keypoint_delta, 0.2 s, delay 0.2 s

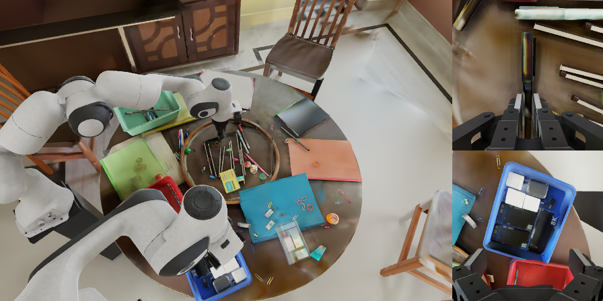R -42 805 180, 0 100 0, -73 0 -69, 85. L -27 1080 732, -3 100 -1, 35 0 -94, 10. Camera 1122, 0 86 51, 100 0 0

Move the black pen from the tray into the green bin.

L506509502503500511509500493
